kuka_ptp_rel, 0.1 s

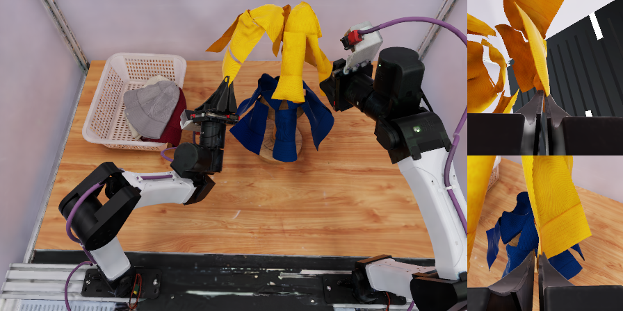R joints 16 71 87 -34 -12 -3, 350 -173 380, 83 46 -31, 48 -88 -2, 6. L joints -47 99 48 85 -36 -118, 360 38 369, 89 -8 45, -22 79 57, 2. Camera -161 -6 962, 50 3 -87, 3 -100 -2

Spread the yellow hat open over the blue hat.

R: PTP_REL {A1 -0.06, A2 -0.53, A3 -1.59, A4 1.25, A5 -0.04, A6 -0.14}
R: GRIP(0.0)
L: PTP_REL {A1 0.02, A2 0.26, A3 -0.50, A4 0.20, A5 0.04, A6 0.02}
L: GRIP(0.0)
